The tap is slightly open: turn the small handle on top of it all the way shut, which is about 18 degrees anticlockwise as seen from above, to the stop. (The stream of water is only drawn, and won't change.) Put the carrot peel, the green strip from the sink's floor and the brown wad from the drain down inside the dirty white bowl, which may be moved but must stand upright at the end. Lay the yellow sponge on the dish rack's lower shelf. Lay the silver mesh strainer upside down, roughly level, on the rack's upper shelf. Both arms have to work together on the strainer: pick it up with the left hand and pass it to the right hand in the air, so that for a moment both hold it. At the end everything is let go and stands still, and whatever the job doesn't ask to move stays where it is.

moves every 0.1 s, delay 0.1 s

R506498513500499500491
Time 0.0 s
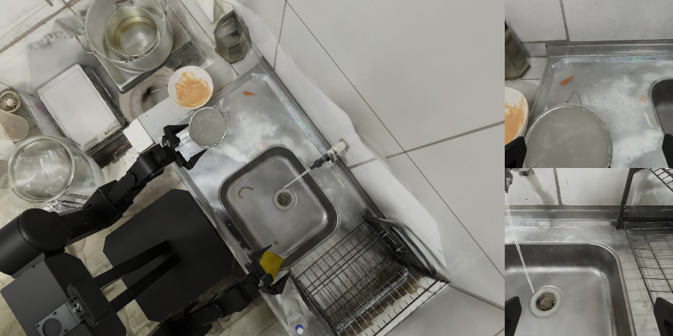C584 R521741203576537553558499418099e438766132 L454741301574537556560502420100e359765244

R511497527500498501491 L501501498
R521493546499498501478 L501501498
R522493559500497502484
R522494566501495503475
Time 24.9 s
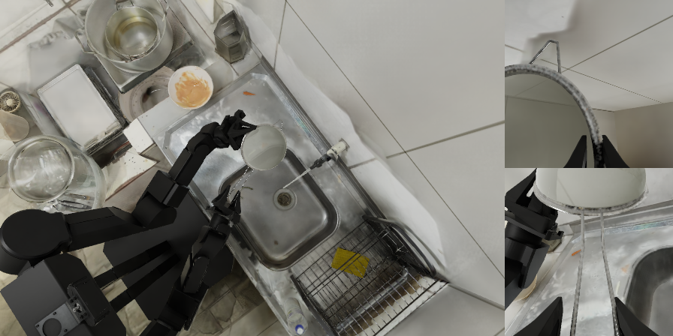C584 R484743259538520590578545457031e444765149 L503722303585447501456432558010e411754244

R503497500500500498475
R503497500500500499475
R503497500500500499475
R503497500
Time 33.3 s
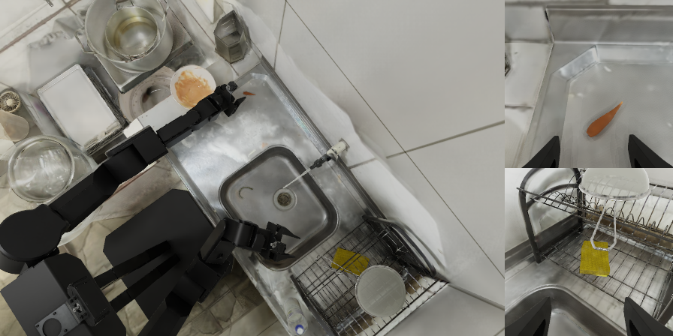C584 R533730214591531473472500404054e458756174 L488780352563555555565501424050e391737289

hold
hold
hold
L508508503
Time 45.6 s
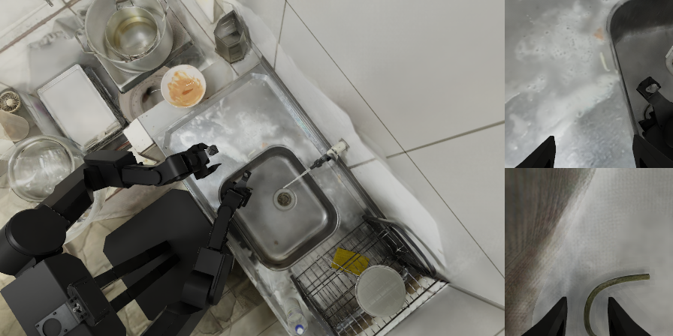C584 R487817261514596525588500453030e467752174 L468756287558577529544500410056e369747283

R499504497
R499504497
R498504497
R498505496
R498505496
R498505496
R498505496
R498504497
R498504497
R498504496
R498505496
R499504497
R499503497
R498503496
R498503496499500500491
R498502497499500500491
R499502498499500500483
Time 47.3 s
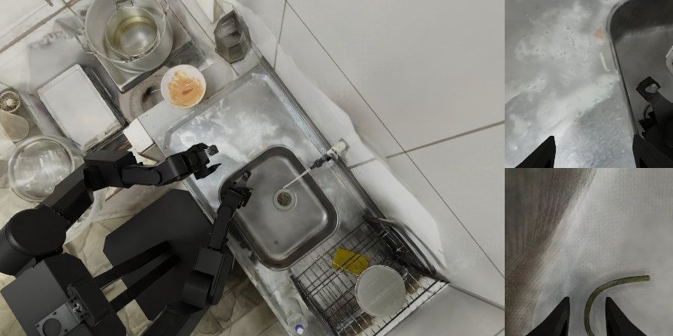C584 R487817261514596525588500453024e467752174 L468756287558577529544500410056e369747283

R499502498500500500486
R498503498500500500489
R499502498500500500495
R499501498
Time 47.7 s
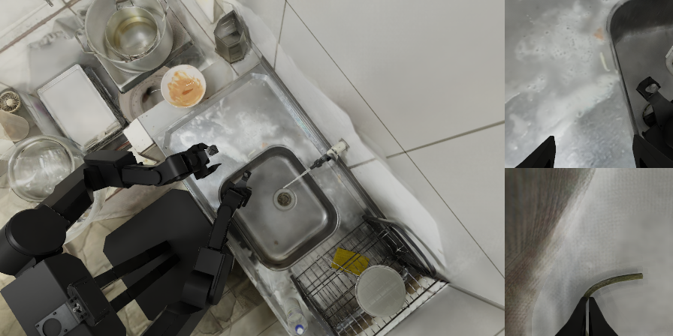C584 R487817260514596525588499453002e467752174 L468756287558577529544500410056e369747283

R499501498
R499501498
R499500497
R499498498
R498493500
R498488500
R499489502e506498497
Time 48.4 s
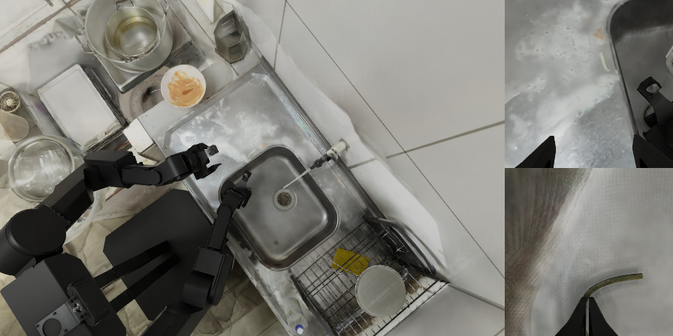C584 R487817260514596523588499452002e467752174 L468756287558577529544500410056e369747283

R499492503e505498499
R500494504
R501495503
R501495503
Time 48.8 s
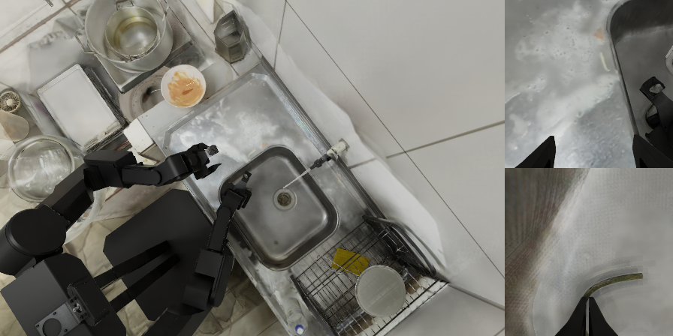C584 R487816259513596524588499452002e468752173 L468756287558577529544500410056e369747283

R501495503
R501495503
R501495503
R501496502
R501498502
R500499501
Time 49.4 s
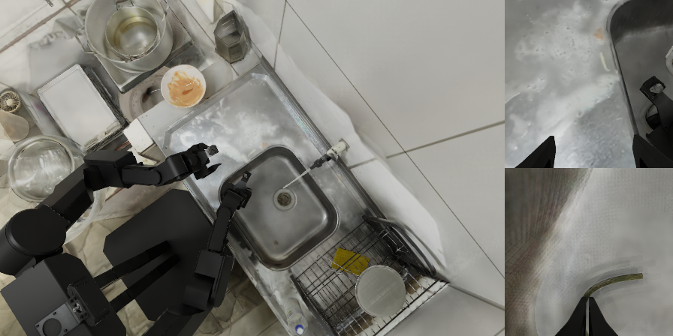C584 R487815259513596524588499453002e468752172 L468756287558577529544500410056e369747283

hold
R507492497
R515484493500499500498
R525489486500497500498
R538499479500497499498
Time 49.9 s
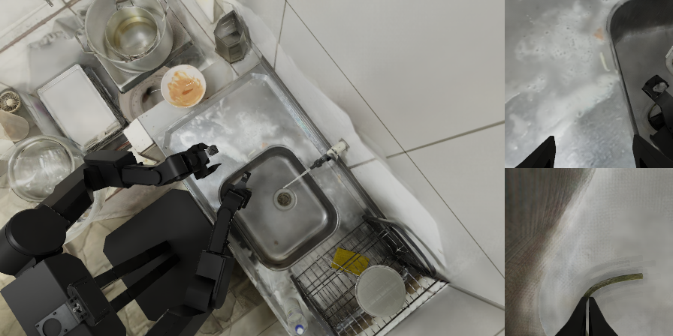C584 R487812259511596525590501456002e470751171 L468756287558577529544500410056e369747283

R539509477
R529514482498503499498
R514519490499503501498
R511520491498503501498
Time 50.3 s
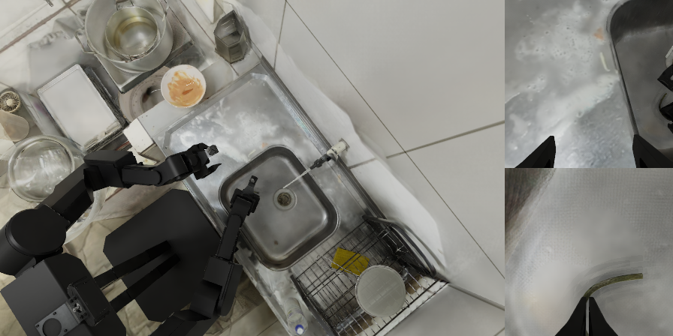C584 R495813255512596527592499461002e475750167 L468756287558577529544500410056e369747283

R509514492497503501498
R508507494498503501498
R507502498
R507501499
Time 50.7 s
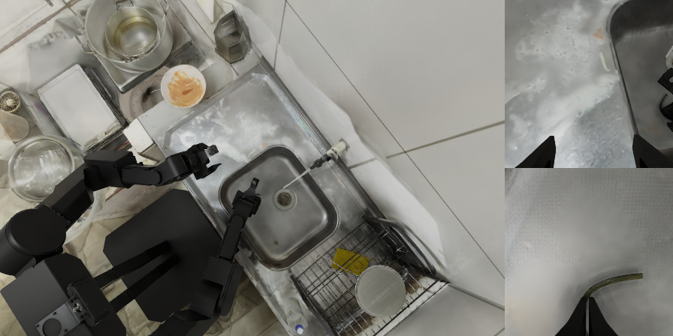C584 R496817253512596525592499460002e475750167 L468756287558577529544500410056e369747283

R507501498
R506502498
R505502498
R502501499
hold
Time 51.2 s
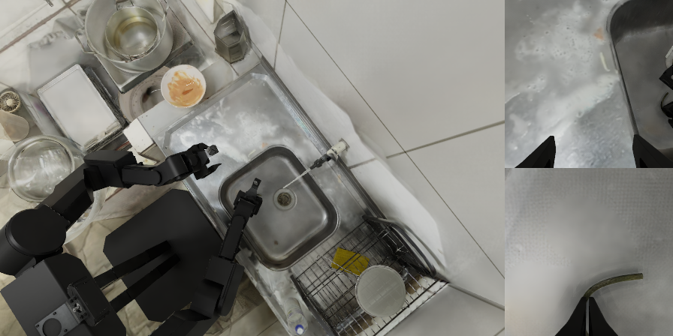C584 R497818252512596525591499459002e475749167 L468756287558577529544500410056e369747283

hold
hold
R500501500500500500520
R499501500500500500520
R499500500500500500516
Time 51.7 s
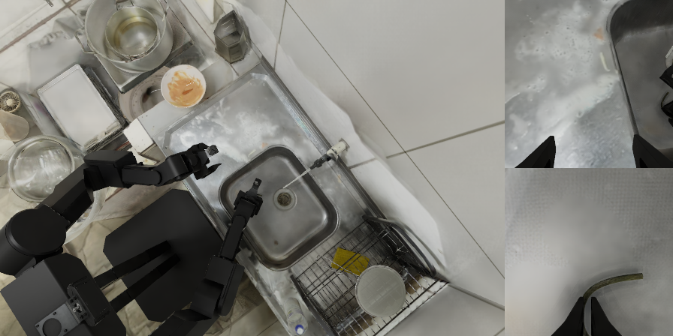C584 R498818252512596525591499458012e475749167 L468756287558577529544500410056e369747283

hold
hold
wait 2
R498484500
R498470500
